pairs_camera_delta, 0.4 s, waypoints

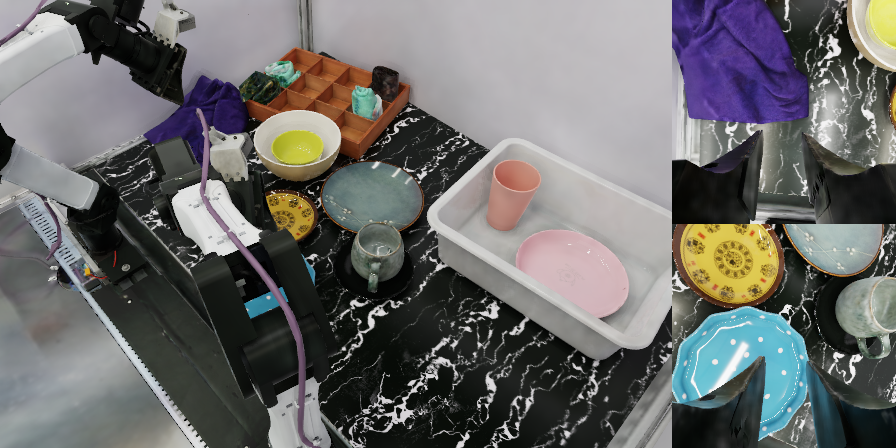R -121 2 873, 39 -8 92, 91 -6 -40, 33. L -320 -260 1044, 44 11 89, 76 49 -43, 30. Camera 823, 0 -65 -76

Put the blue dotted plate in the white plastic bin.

R: position x=-114 y=+53 z=+13 rotation rx=-4.8 ry=-1.3 rz=-13.3 grip=-1 | L: position x=+0 y=+0 z=+0 grip=-1
